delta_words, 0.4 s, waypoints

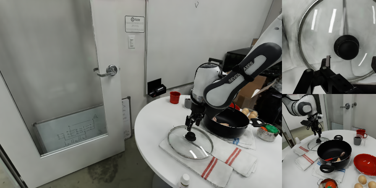R 287 498 575, 0 100 -1, -81 0 -59, 70. Camera 602, 0 46 89, 100 -1 0

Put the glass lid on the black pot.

R left 4 down 27 tipaway 0 close 1
